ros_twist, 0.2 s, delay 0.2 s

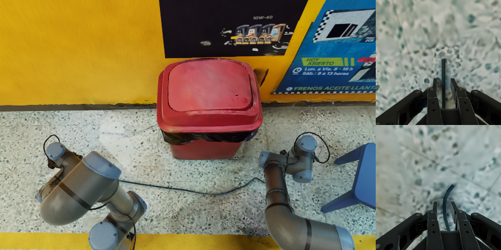R 686 -298 15, -1 0 -100, -59 -81 0, 27. L 205 642 15, 0 0 -100, 97 23 0, 28. Camera 42 -48 1422, 41 20 -89, 43 -90 0

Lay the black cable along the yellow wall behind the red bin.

right_twist: {linear: {x: 0.002, y: 0.000, z: 0.001}, angular: {x: 0.00, y: 0.00, z: 0.00}}
right_gripper: {position: 0.000}
left_twist: {linear: {x: 0.001, y: 0.002, z: -0.001}, angular: {x: -0.02, y: -0.01, z: 0.00}}
left_gripper: {position: 0.000}
